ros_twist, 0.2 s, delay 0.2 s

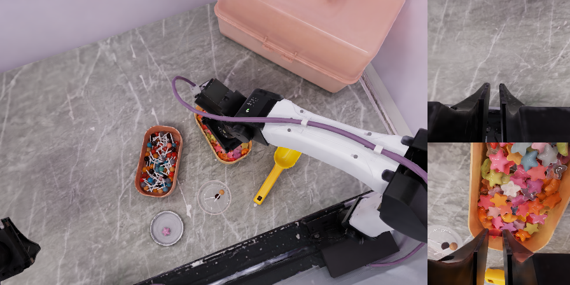R 294 -86 74, 24 19 -95, 31 -94 -11, 17. L 209 383 153, 37 2 -93, 6 -100 0, 13. Camera 146 -8 752, 23 -7 -97, -35 -94 -1

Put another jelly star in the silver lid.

right_twist: {linear: {x: -0.066, y: 0.131, z: 0.007}, angular: {x: 0.00, y: -0.01, z: 0.06}}
right_gripper: {position: 0.010}
left_twist: {linear: {x: 0.000, y: 0.000, z: 0.000}, angular: {x: 0.00, y: 0.00, z: 0.00}}
left_gripper: {position: 0.012}
